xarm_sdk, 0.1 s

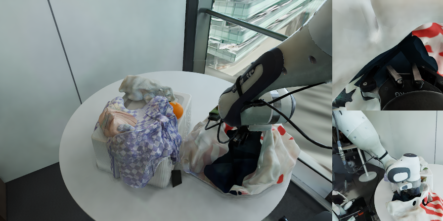R 479 -94 83, -1 -1 -100, 45 -89 0, 58. Camera 77 340 706, 72 -27 -64, -35 -94 0
arm.set_servo_cartesian([479.3, -94.5, 83.0, 179.8, 0.5, 26.7])
arm.set_gripper_position(560)

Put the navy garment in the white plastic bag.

arm.set_servo_cartesian([477.9, -92.9, 85.1, 180.0, 0.3, 26.6])
arm.set_gripper_position(214)
